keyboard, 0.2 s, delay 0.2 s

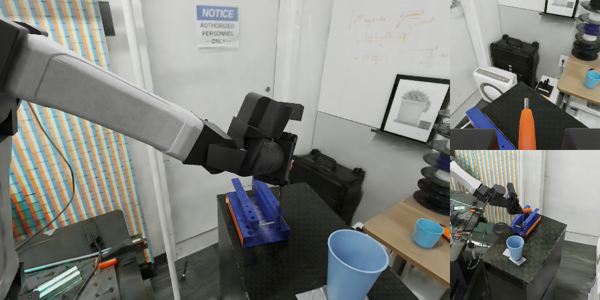R 115 271 445, 52 38 76, 83 -1 -56, 15. Camera 458, -1 42 91, 100 2 0

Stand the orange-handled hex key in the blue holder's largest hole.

> d1 f5 x15
